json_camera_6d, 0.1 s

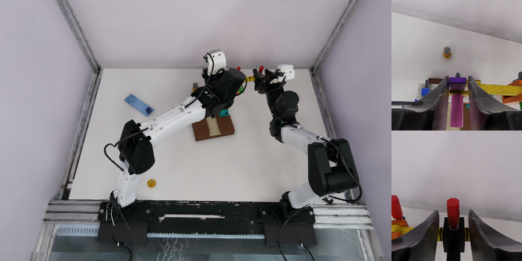R 249 -221 918, -20 -95 25, 98 -17 13, 35. L 58 -194 907, -19 -70 69, 97 -25 3, 20. Camera 990, -1 -49 -87
{"right": {"position": [0.249, -0.221, 0.918], "rotation": [0.079, -0.270, -0.960, 0.977, -0.172, 0.129], "gripper": 0.035}, "left": {"position": [0.058, -0.194, 0.907], "rotation": [-0.151, -0.675, -0.722, 0.969, -0.245, 0.026], "gripper": 0.020}}

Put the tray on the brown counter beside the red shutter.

{"right": {"position": [0.249, -0.226, 0.909], "rotation": [0.086, -0.237, -0.968, 0.976, -0.173, 0.129], "gripper": 0.035}, "left": {"position": [0.061, -0.193, 0.907], "rotation": [-0.150, -0.676, -0.722, 0.970, -0.240, 0.023], "gripper": 0.000}}
